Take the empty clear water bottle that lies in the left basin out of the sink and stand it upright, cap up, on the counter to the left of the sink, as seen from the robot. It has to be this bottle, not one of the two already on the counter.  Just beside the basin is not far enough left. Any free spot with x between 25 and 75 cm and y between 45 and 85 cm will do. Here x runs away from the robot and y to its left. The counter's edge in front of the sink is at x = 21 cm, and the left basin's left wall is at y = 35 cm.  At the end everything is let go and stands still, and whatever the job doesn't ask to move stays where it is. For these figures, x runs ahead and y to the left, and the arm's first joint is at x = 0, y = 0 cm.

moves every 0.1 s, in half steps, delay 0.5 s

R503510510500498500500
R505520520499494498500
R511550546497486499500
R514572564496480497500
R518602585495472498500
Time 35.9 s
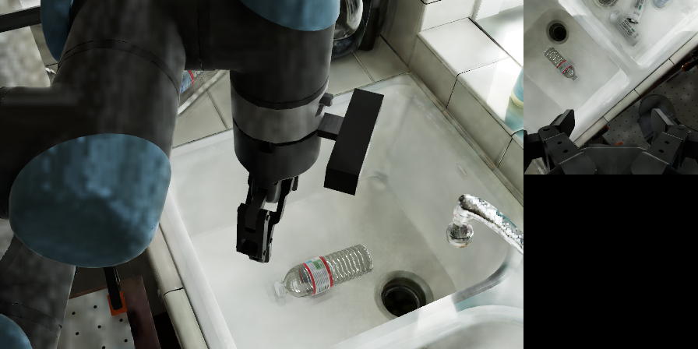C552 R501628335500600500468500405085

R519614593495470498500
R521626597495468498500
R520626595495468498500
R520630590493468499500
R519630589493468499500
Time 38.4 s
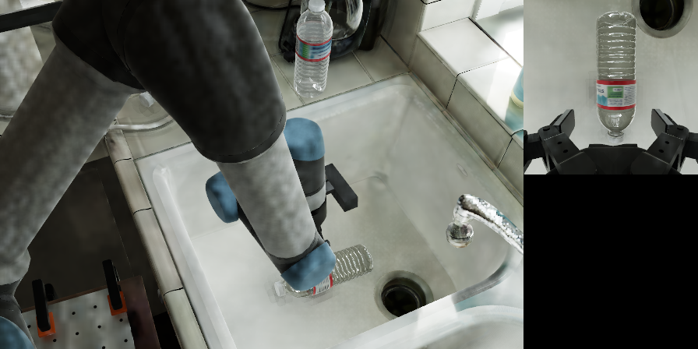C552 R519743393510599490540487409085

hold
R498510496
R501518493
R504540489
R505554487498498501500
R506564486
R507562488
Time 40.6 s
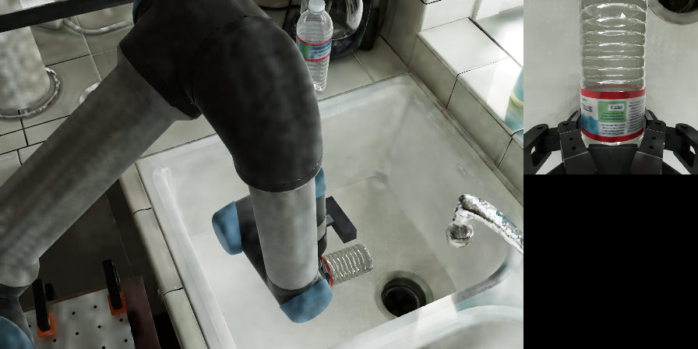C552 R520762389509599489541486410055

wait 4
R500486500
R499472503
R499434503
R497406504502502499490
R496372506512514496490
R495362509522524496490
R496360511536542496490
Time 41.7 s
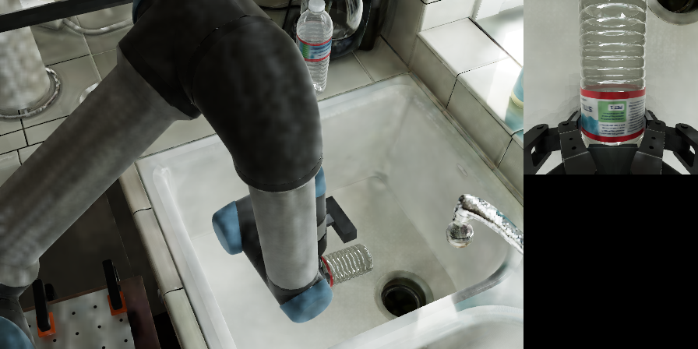C552 R520761389509599489540486410055

R496366511545552496490
R494372514551560499490
R491374518553560503490
R489378523554558509490
R489380528553556512490
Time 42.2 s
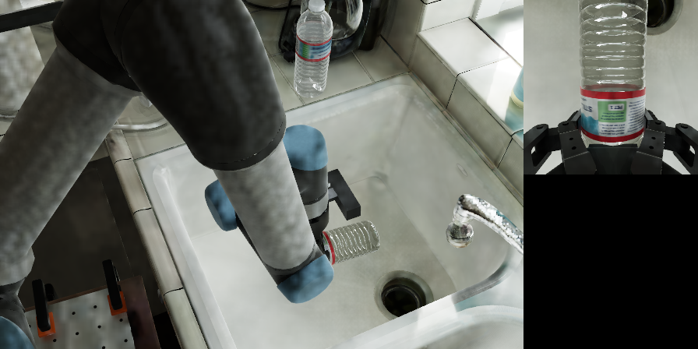C552 R519738390510599496531493405055

R487382533553554516490
R485384537554554520490
R480388541554552524490
R478392546554548529490
R475398553552544532490
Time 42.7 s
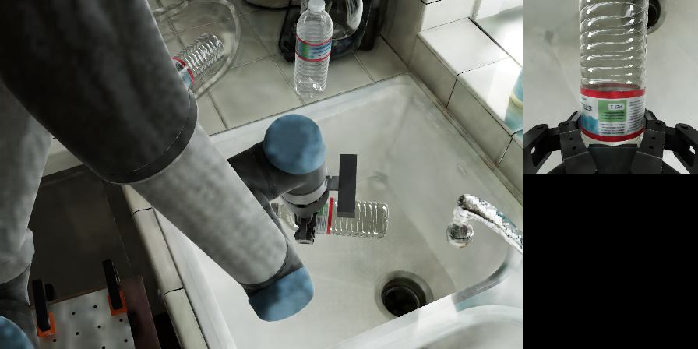C552 R517710395514594530487532406055

R473402558553540534490
R470410562551538535490
R470416566550534538490
R468426570546530540490
R465434573547526541490
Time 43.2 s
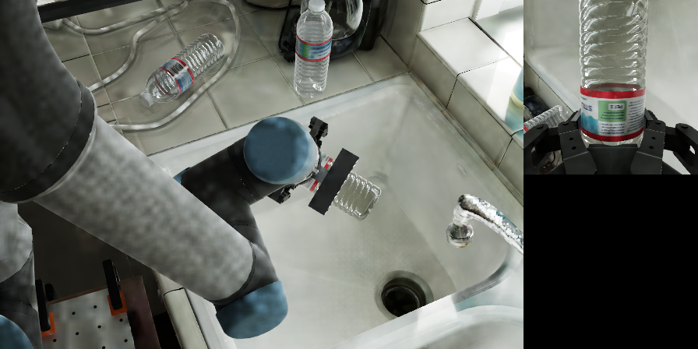C552 R514685404516578561446558440055

R464444576545522540490
R465450578545520542490
R467458581544516543490
R466462584544514543490
R463472592541510542490
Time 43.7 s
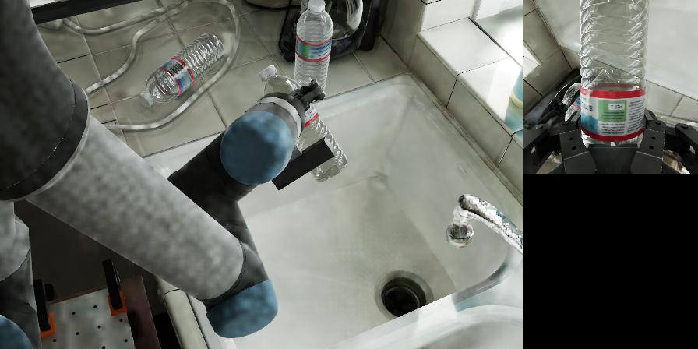C552 R507666419517554582418554482055

R461478597541508542490
R461496611533504535490
R460508618525502528490
R467532610512500514490
R476548595505500506490
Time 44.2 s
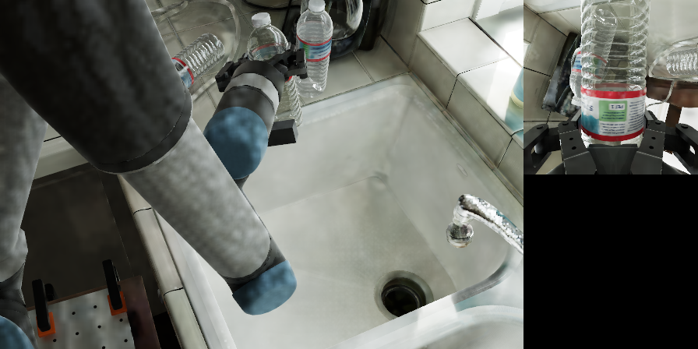C552 R500655437516528595404525509055

R488558562
R494558541
R497544517
R498532510
R499512503
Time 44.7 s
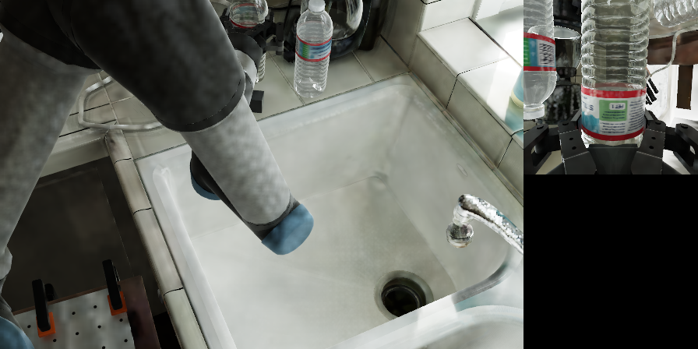C552 R492657461514512598401501514055

R501504502
R498498501
hold
R500500500
R500504500
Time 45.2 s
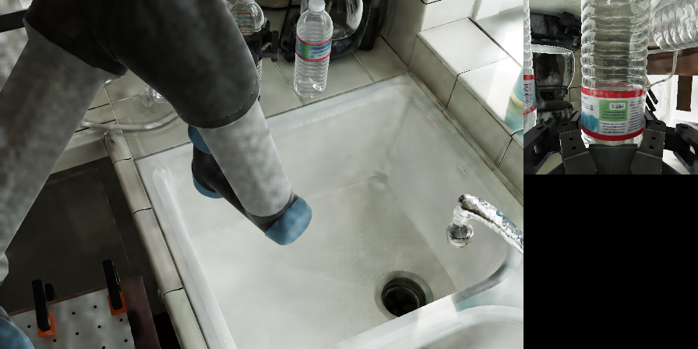C552 R490667469514512598401501514055

hold
R500504500
R500504500
R500504500
R500506500
R500506500
R500506500
R500504500
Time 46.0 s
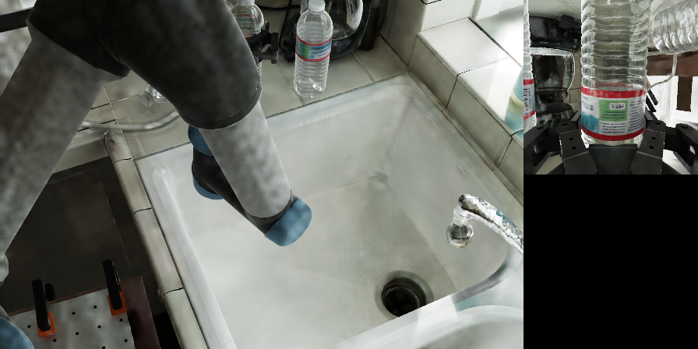C552 R490668469514511598401501514055

R500506500
R500504500
R500506500
R500504500
R500506500
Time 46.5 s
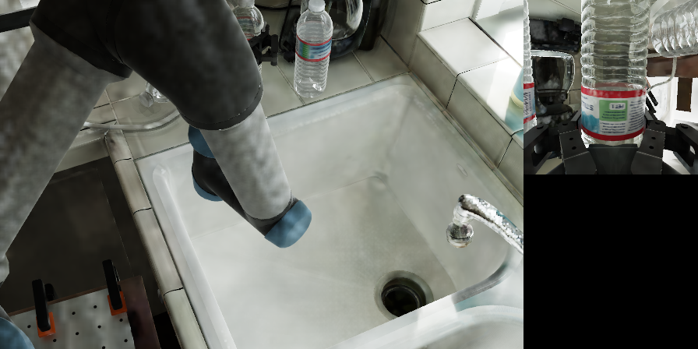C552 R490669469514511598401501514055

R500500500
hold
R500498500
hold
R500498500500500500530
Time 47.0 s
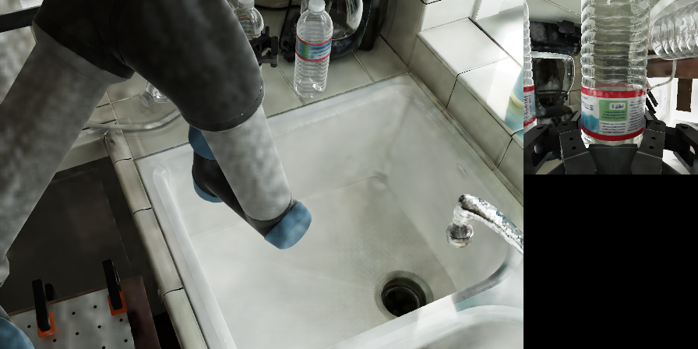C552 R490670469514511598401501514055

R499498498500500500530
R499498498500500500530
R500498500500500500521
R500498500500500500509
hold
hold
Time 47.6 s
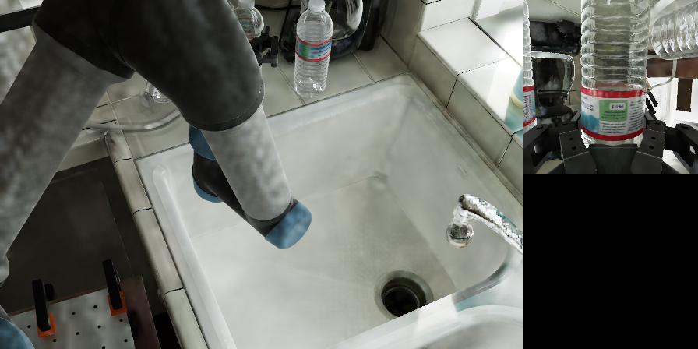C552 R490670469514511598401501514059

hold
hold
hold
hold
hold
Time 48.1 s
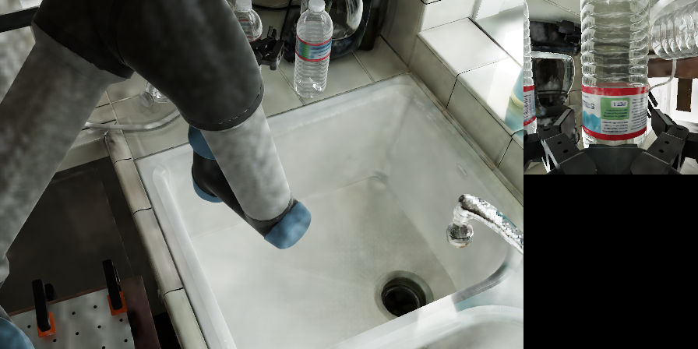C552 R490670469514511598401501514085

R498498492
R499498485
R495490462
R494484447
R490466425
R489456414
R489446419
R490446431
R496458455
R497472468
R500488487
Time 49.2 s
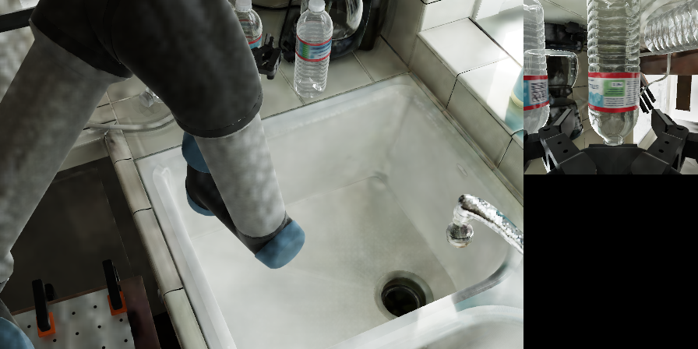C552 R488666458514512598401501514085

R499494494
hold
hold
hold
hold
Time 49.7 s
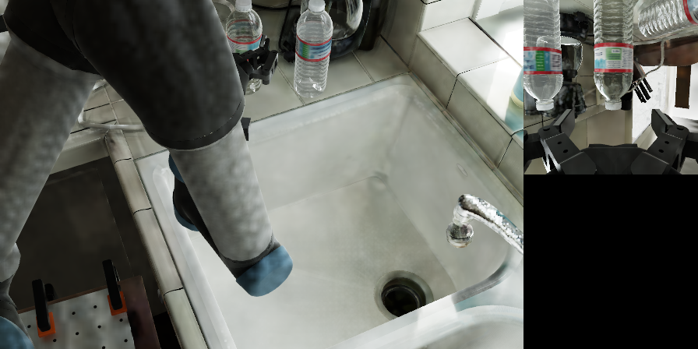C552 R487656446514511598401501514085

hold
hold
hold
hold
hold
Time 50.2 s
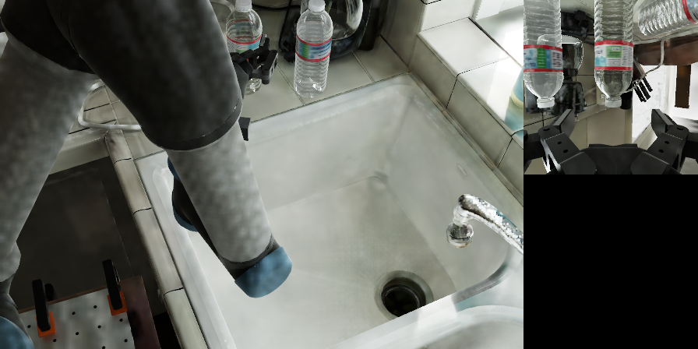C552 R487656445514511598401501514085

hold
hold
hold
hold
hold
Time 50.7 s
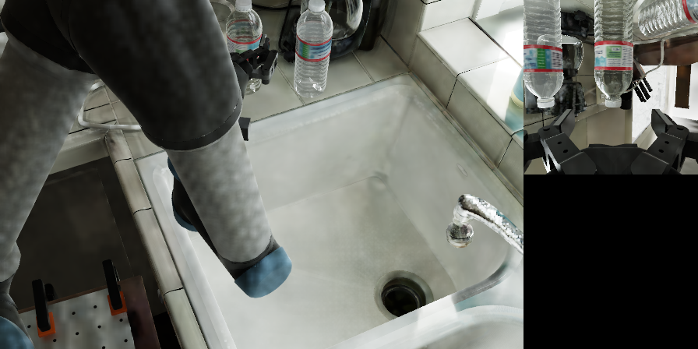C552 R487656445514511598401501514085

done
